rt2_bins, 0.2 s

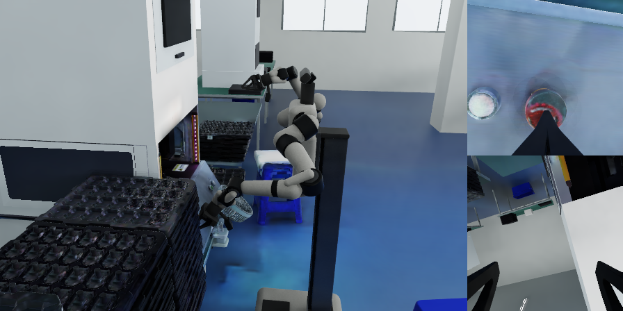R 280 -248 397, 93 -1 -38, 12 95 28, 89. L 406 358 -65, 61 9 -79, -16 99 -1, 0. Camera 66 1790 782, 13 -93 -34, -99 -13 0

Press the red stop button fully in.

0 128 128 128 128 128 128 3 129 127 128 128 128 128 255
